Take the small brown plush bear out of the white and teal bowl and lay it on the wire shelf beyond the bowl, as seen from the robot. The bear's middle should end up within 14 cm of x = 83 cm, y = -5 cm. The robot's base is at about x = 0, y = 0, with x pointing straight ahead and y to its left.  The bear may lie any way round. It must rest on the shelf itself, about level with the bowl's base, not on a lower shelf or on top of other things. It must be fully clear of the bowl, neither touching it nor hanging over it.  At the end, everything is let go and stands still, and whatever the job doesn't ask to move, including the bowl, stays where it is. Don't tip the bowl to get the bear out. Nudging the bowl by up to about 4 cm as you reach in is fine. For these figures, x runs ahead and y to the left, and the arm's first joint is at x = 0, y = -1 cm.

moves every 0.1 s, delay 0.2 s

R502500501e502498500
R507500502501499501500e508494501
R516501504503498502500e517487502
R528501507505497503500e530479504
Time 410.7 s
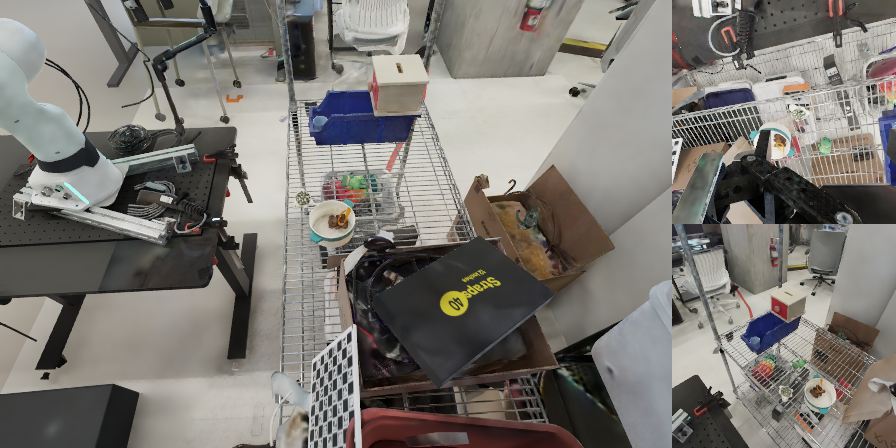C554 R409576432522596484517513598088e281520404

R542502509507497504500e544471505
R555504510509496505500e559464507
R568508508511496506500e573461507
R578514505513496507500e586461506
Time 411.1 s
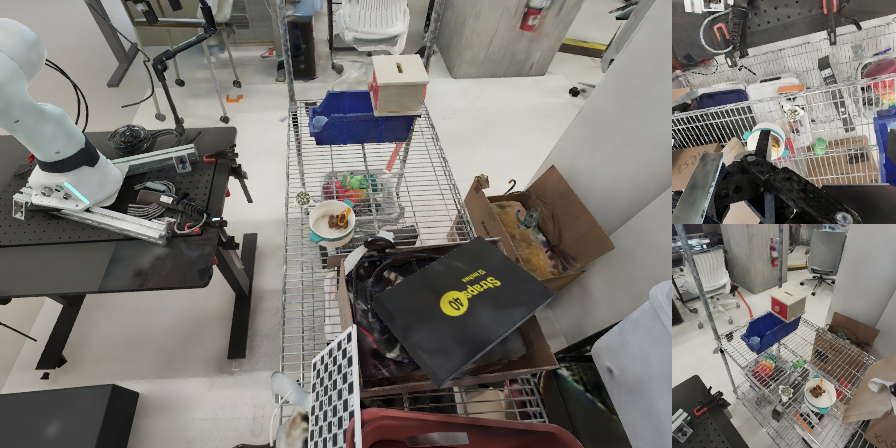C554 R416577433520597488515509598088e289515405

R587521500514497507500e597464504
R594529495515498507500e606471500
R600539488515500506500e614479496
R603549480514501505500e618489491
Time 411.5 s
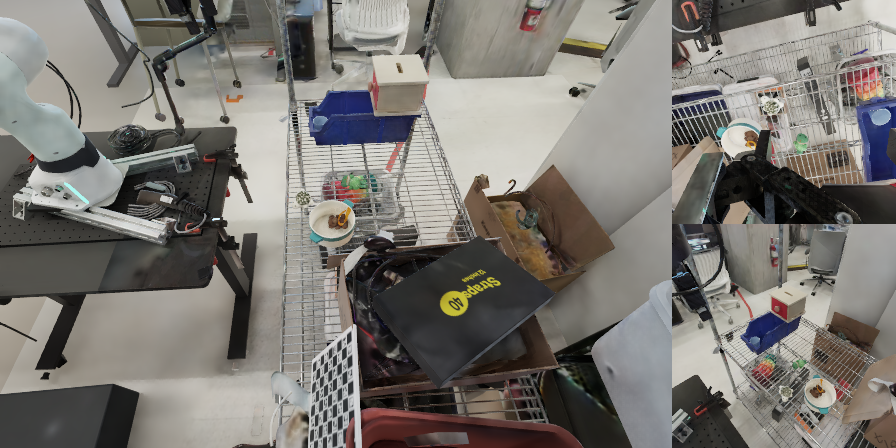C554 R437583434515599499513499599088e310506406

R603559471513502505500e621500487
R600570463513503504500e620512483
R596579456512504503500e617524479
R589588451510505502500e611534477
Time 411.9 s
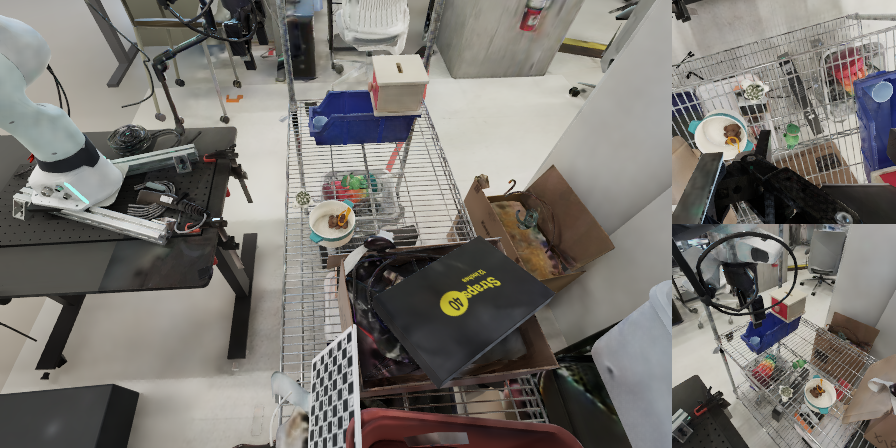C554 R463599425509599511517487598088e341504404

R579593448508506501500e603543474
R569596446507506501500e593550471
R558595445506506500500e582554471
R548592446505506500500e571556472
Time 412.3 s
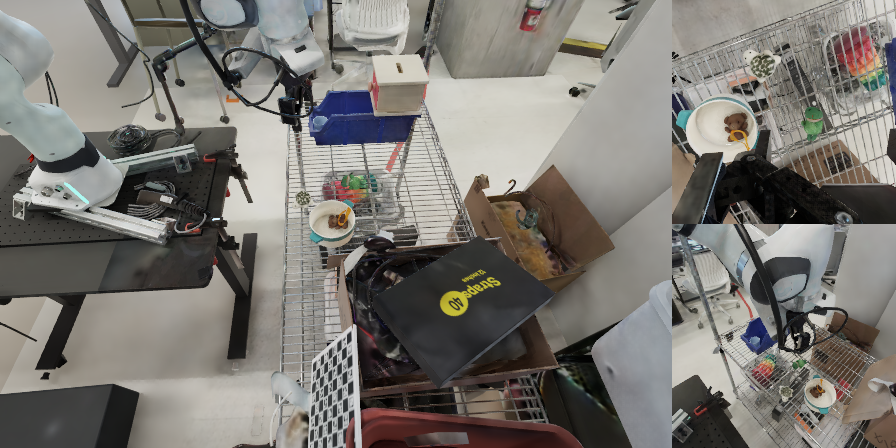C554 R485627409507598518524481595088e370513398

R539586448504505500500e559555474
R530577453502504499500e548552477
R524564461502504498500e538545481
R519549470501503498500e527536485
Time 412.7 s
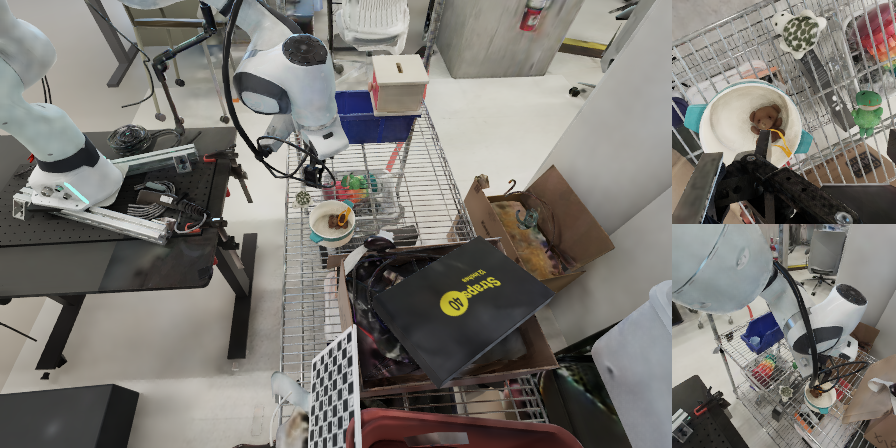C554 R494656393505598521531479593088e389527391

R515531480e518525490
R513514489e510514495
R511502494
R510497496
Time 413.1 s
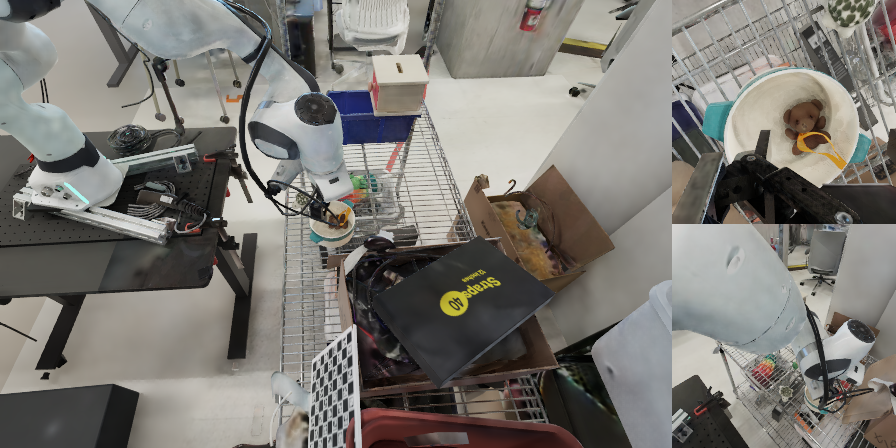C554 R496670386505598521534479592088e396536387

R508496497
R506497497
R505498498
R504498497
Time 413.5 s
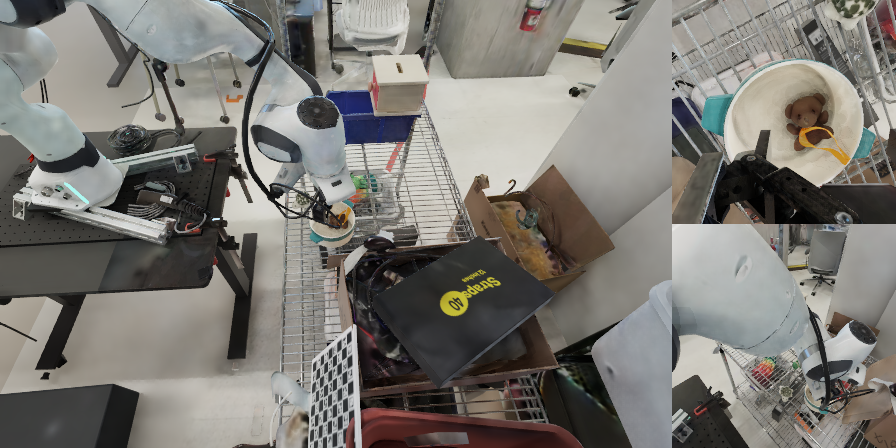C554 R498669386506598521534478592088e397537387

R503499497
R502500498
hold
hold
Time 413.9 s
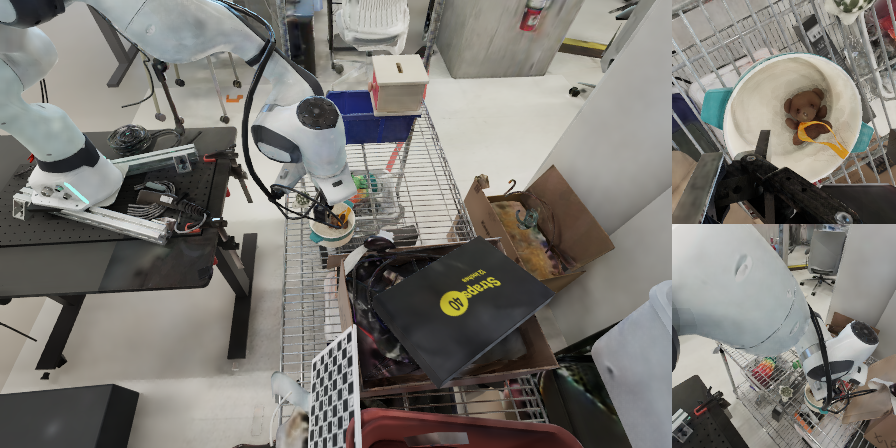C554 R498668385507597521533477592088e397537387

hold
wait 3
R499506499500496500460
R498512497500492500460
R498520498500493500460
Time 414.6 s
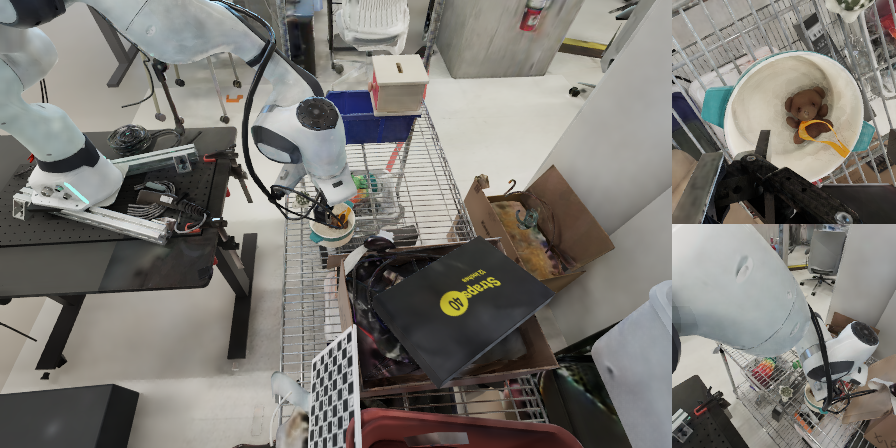C554 R499669385508597521532477592086e398538386

R499525499500496500470
R501525502500498500480
R503524505500499500491
R504521506
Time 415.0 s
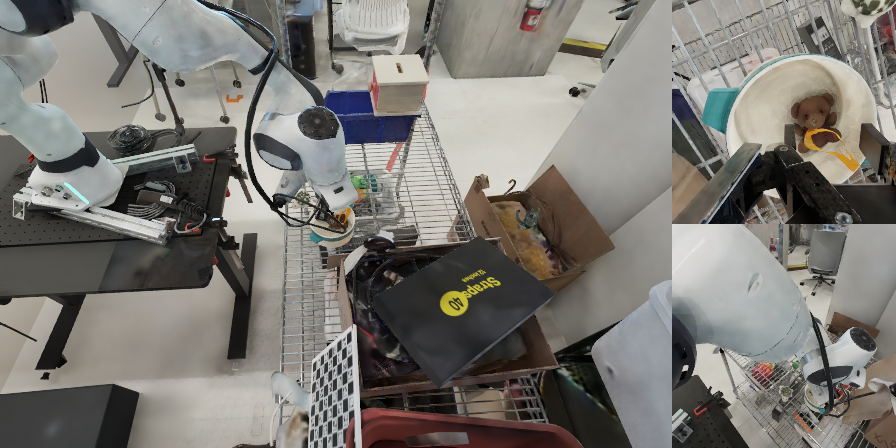C554 R498675384506597521527478594044e399541386

R505519507
R504513507
R503511505
R503509504
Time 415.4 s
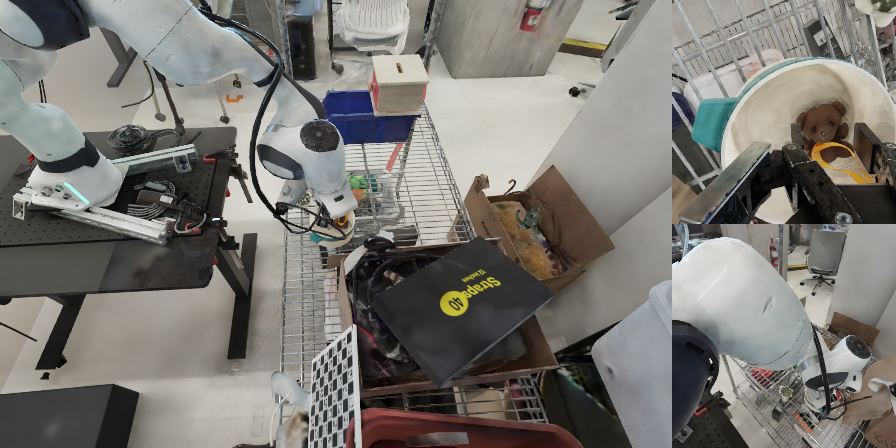C554 R498681385506597521527478594045e402545386

R502509503
R502507503
R502508503
R502508503
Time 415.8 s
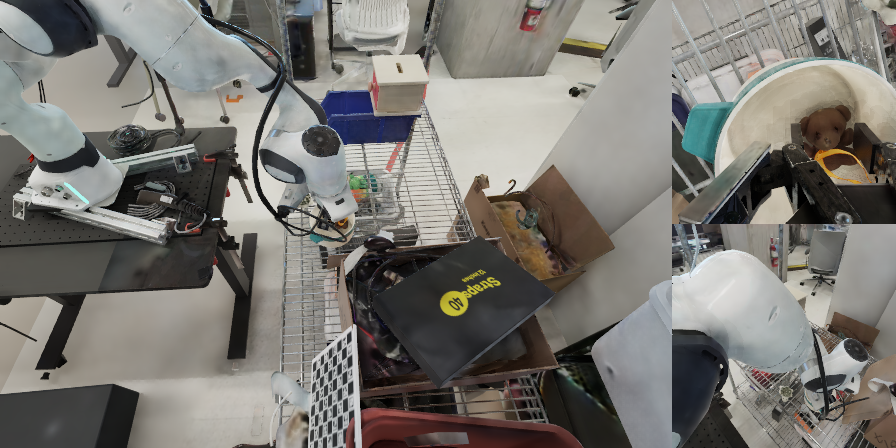C554 R498684385506597521527478594045e403547386

R502509503
R501506503
R501504504
R501501504
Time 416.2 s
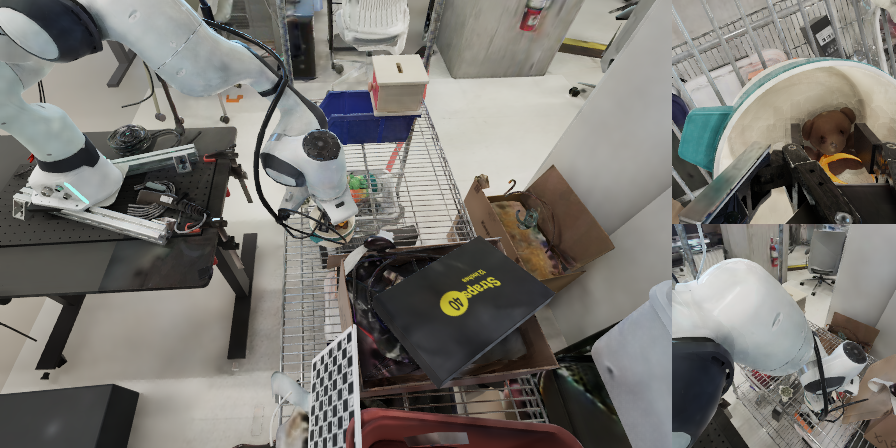C554 R498687385506598521527478594045e404548385

R501500504
R501499503
R501499503
R501500503
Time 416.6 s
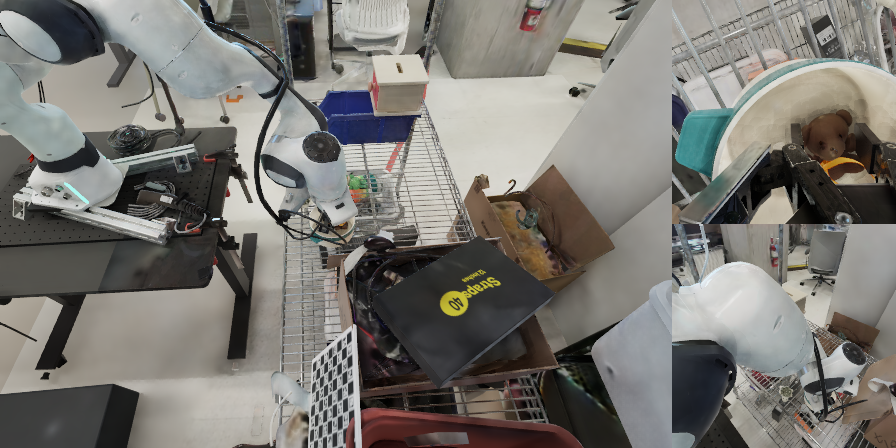C554 R498687386506597521527478594045e404549385

hold
hold
hold
hold
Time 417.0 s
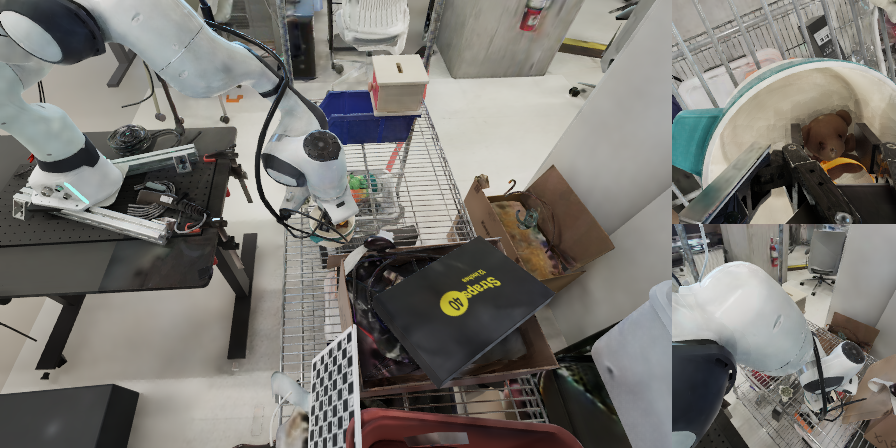C554 R499687387506597522527477594045e404549386

hold
R500500499500500500460
R500500499500501500460
R500500499500501500460
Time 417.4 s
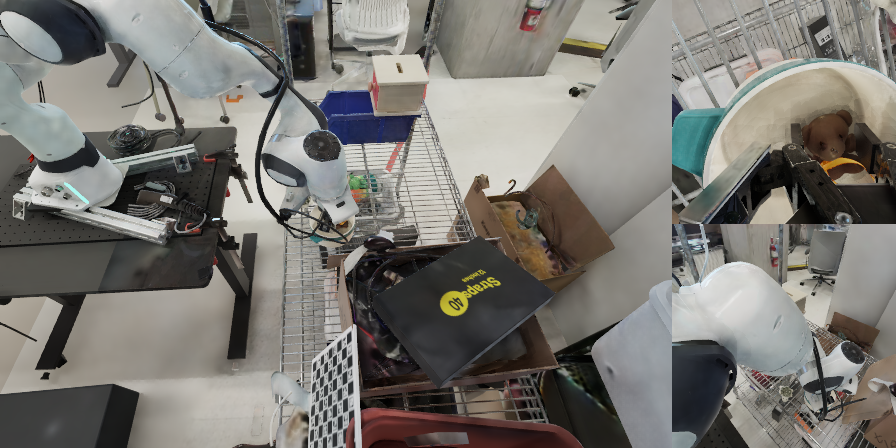C554 R499687386506597521526478594042e404549385

R499501499500501501464
R499501500500500501464
R499500500500500501464
hold
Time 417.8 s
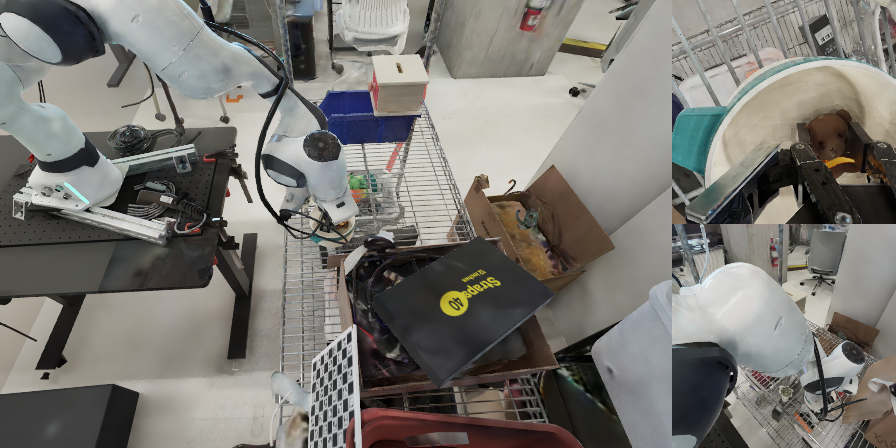C554 R499687386507597522526478594035e404549385

hold
R498490499
R496479497
R494464495
R490451494
R486444494
R482443495
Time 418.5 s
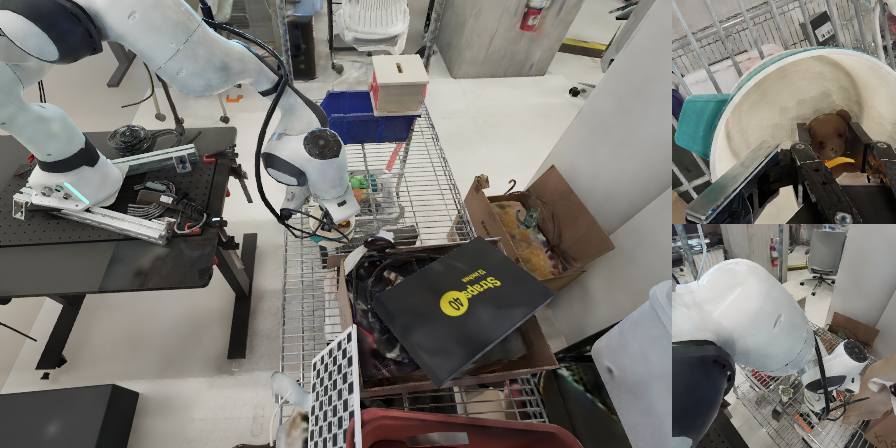C554 R501682385508597521526477594035e402546385

R479452497
R479461498
R480475500
R482485502
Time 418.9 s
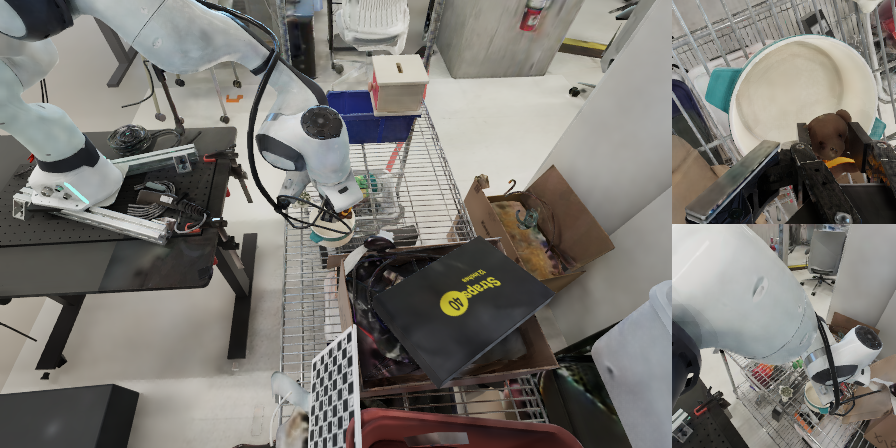C554 R500669382508597522526477594035e398540385

R483491502
R485493502
R488492502
R492493500
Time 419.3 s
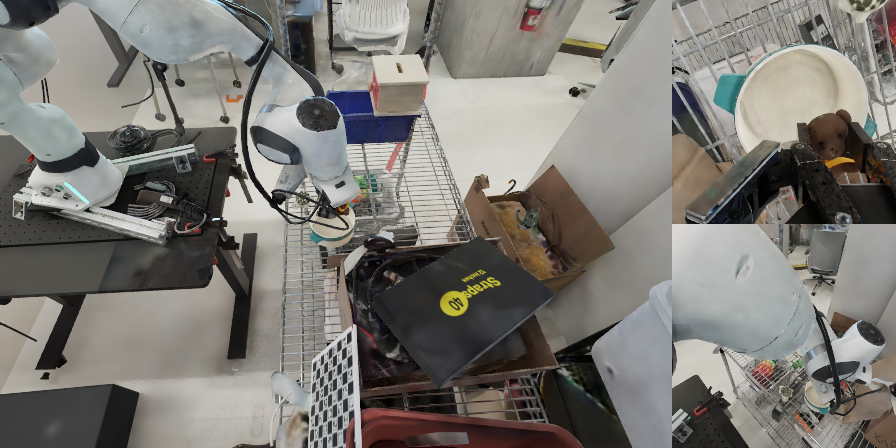C554 R498667383507597522526477594035e396536385

R496495499
R498498499
hold
R502502499
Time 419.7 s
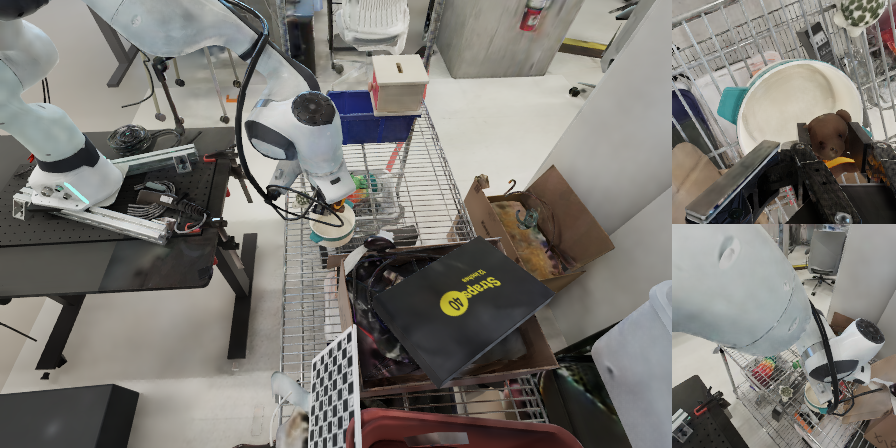C554 R495664383506597522527478594035e395534386

R502502500
R503502500
R503502500
R503502500
R503502500
R503502500
R503501500
R503501500
R503501500
R503501500
R503501500
R502501500
R502501500
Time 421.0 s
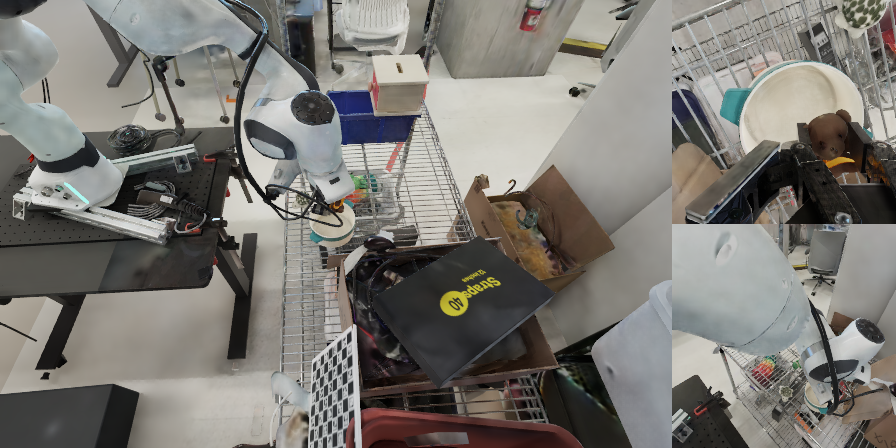C554 R495665383506598521527478594035e395534386

hold
hold
hold
hold
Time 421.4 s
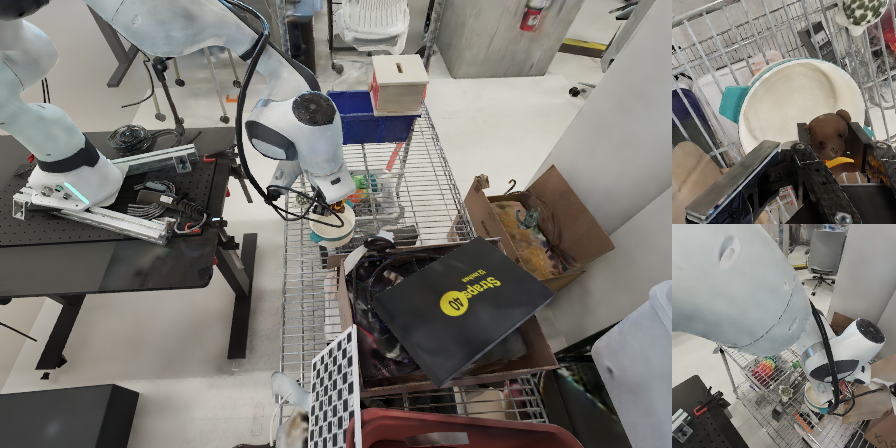C554 R496665383506598521527478594035e395535386

hold
R512501505500500498490
R525502510500500496490
R537503515500501495490
R546505518500501494490
R547506517500501494490
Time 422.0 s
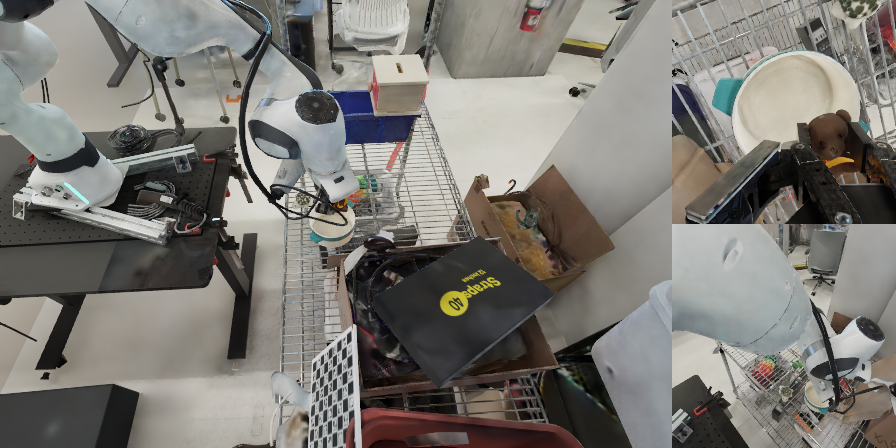C554 R500665385507597521526477594035e397537387

R549507516500501493490
R550508515500501493490
R552508514500501492490
R553511514500501492490
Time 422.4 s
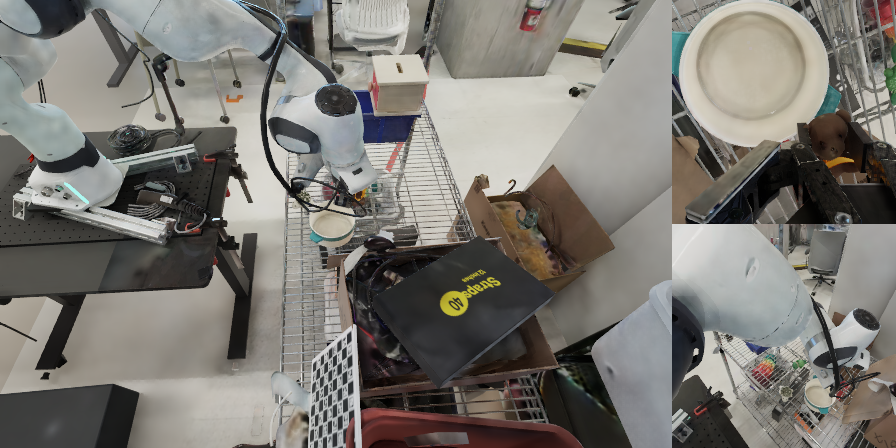C554 R512665391512597522525476594035e401543389

R553514514500501491490
R544513510500501493490
R540521508500501494490
R537526507499501496490
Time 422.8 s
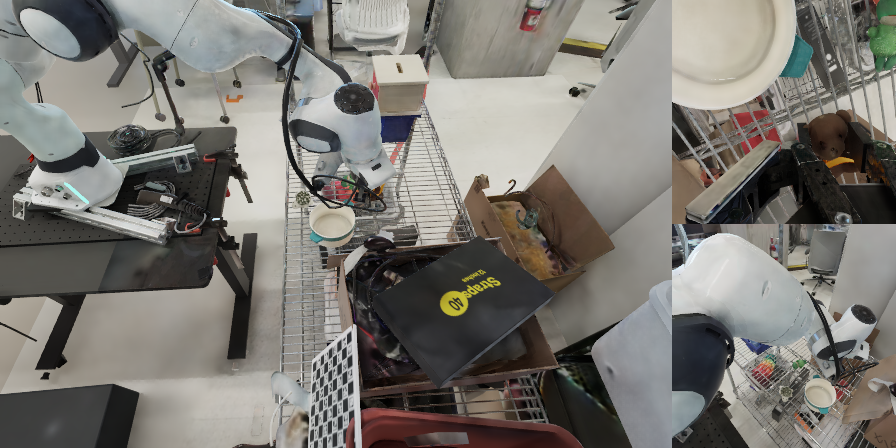C554 R524668396518596522523474594035e406553391

R530523504499501497490
R524525503
R519524501
R515522499
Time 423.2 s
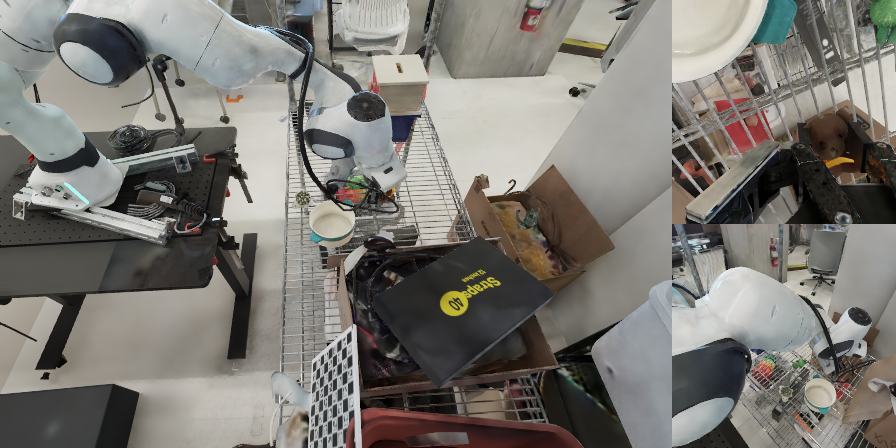C554 R532674399520595522522474594035e410563392

R511516498
R508513497
R507511497
R506510497
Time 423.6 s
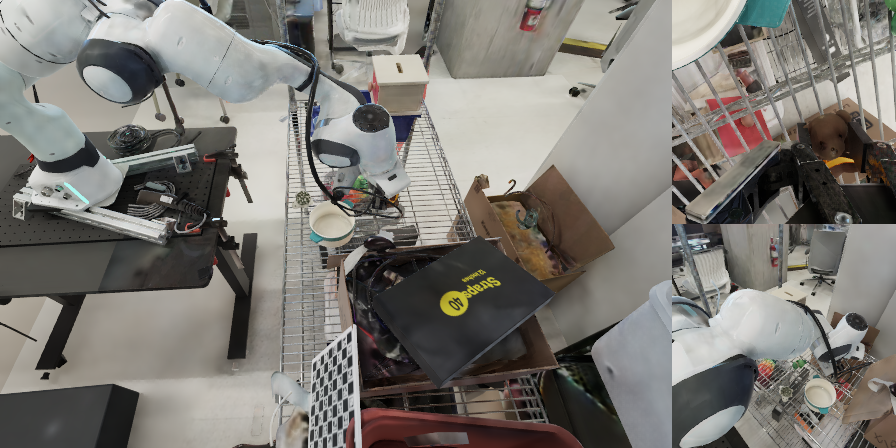C554 R535680400521595522522474594035e412570393

R504509497
R503509497
R502509497
R502510497
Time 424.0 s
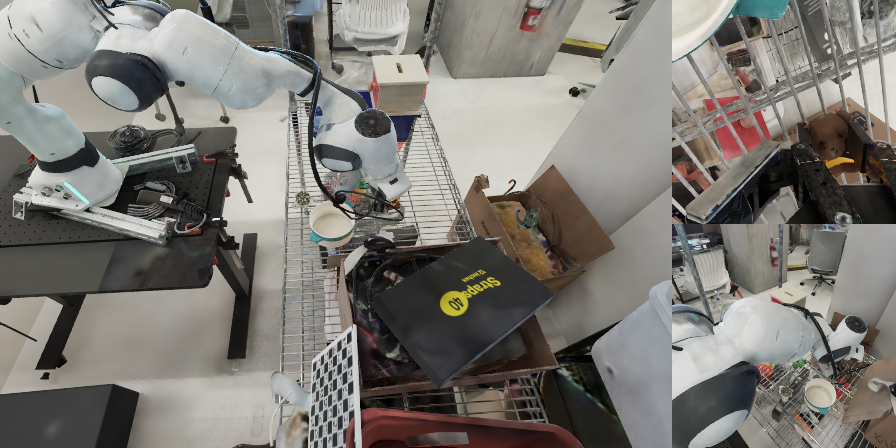C554 R536683400521595522522474594035e413574393

R502509497
R501506496
R501504496
R501501496
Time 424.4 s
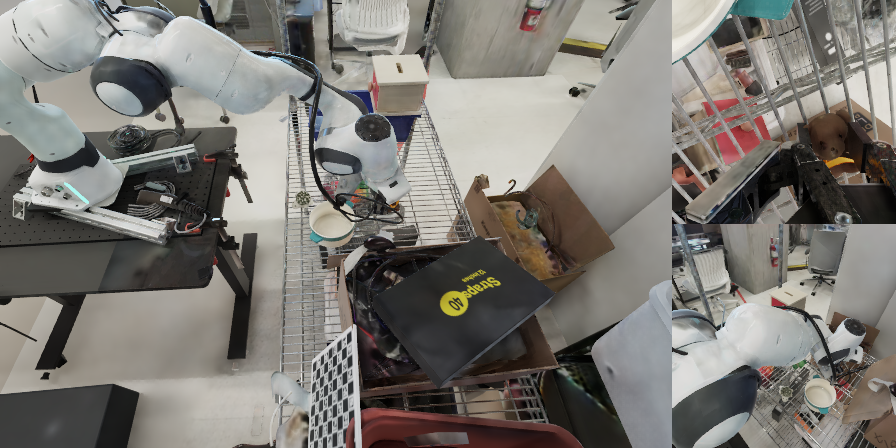C554 R536686400521595522522474594035e413576393

R501500496
R501500496
R501500496
R500501497
R500501498
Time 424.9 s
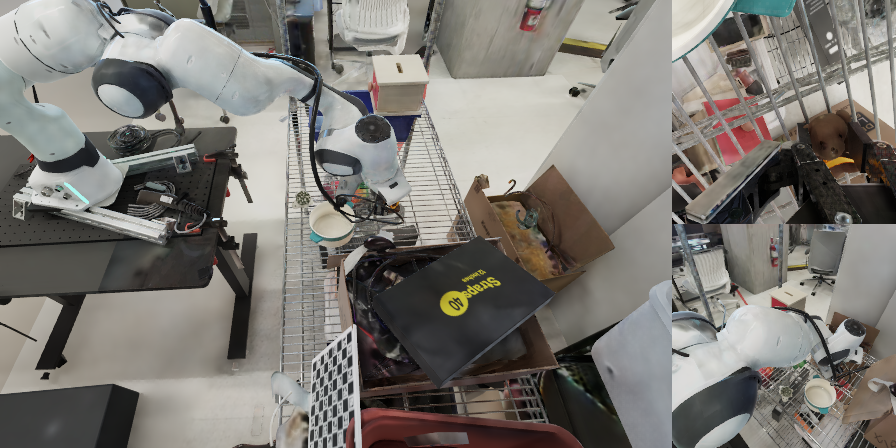C554 R536686400521595521522474594035e413577393

hold
hold
hold
hold
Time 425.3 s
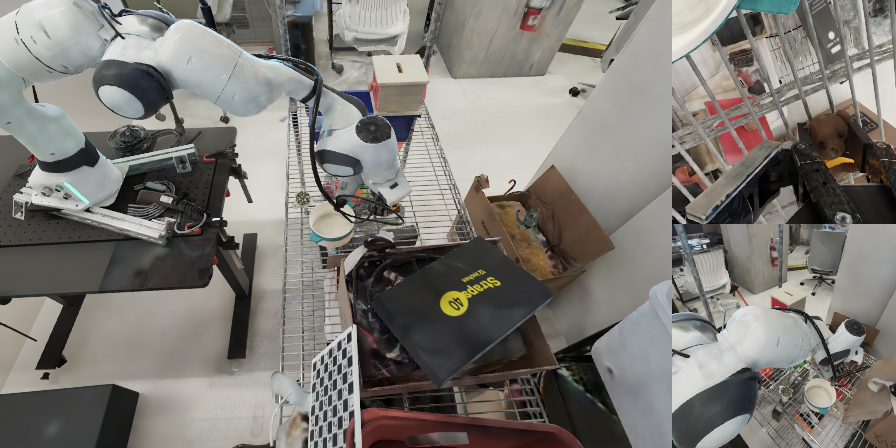C554 R536686399521595521523474594035e413577393

hold
R500500500501500500533
R500499500501500500533
R500499500501500500533
R500499500501500500526
